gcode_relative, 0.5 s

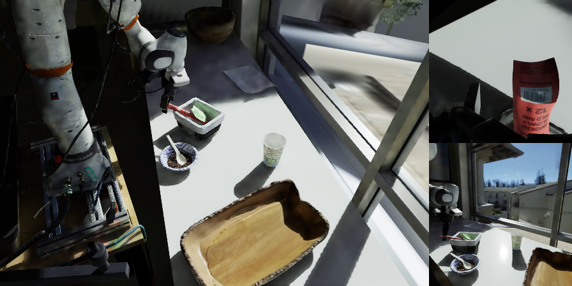R 366 193 97, -16 12 -98, 60 80 0, 88. Camera 104 -851 895, 30 65 -69, 90 -43 -1

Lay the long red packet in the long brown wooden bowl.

G91 G1 X0.7 Y-0.3 Z0.0 A-0.4 B0.0 C0.4 S87.8
